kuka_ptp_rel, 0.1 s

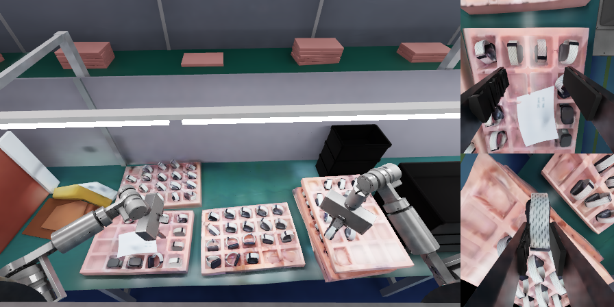R joints 114 -59 -101 -90 27 111 -113, 453 -413 270, 0 -1 -100, 67 74 0, 19. L joints 67 70 -48 -78 -32 81 39, 480 298 186, 1 -21 -98, -100 -1 0, 59. Torso joints 340. Base. Camera 60 2 1116, 69 0 -73, 0 -100 0

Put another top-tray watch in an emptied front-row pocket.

R: PTP_REL {A1 0.31, A2 -3.13, A3 -0.43, A4 0.06, A5 -2.48, A6 0.46, A7 4.70}
R: GRIP(7.4)
L: GRIP(59.6)
